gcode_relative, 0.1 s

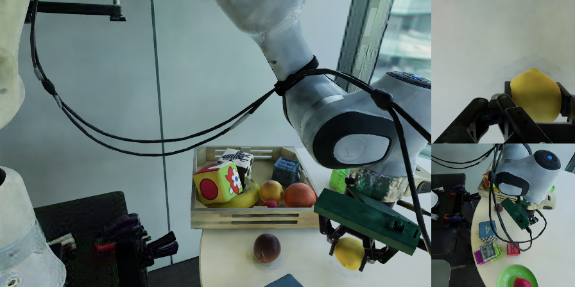R 570 -168 35, 0 0 -100, -51 86 0, 50. Camera 188 -431 490, 33 81 -49, 93 -36 3

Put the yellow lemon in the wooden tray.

G91 G1 X0.4 Y2.6 Z21.7 A0.0 B-0.1 C0.2 S10.2
